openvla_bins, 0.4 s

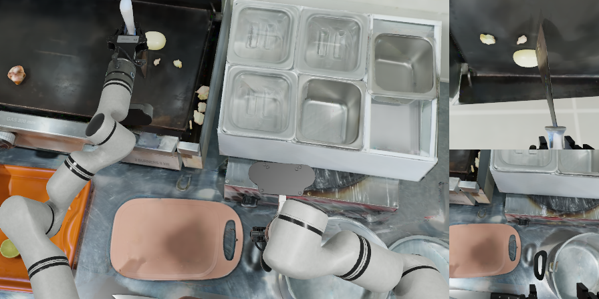R 93 158 929, 1 18 98, 100 4 -2, 54. L -213 -276 1158, 1 -76 65, -100 -2 0, 26. Camera 1329, 0 -42 -91

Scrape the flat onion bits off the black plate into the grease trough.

128 128 128 128 128 128 221 127 130 133 127 127 127 0
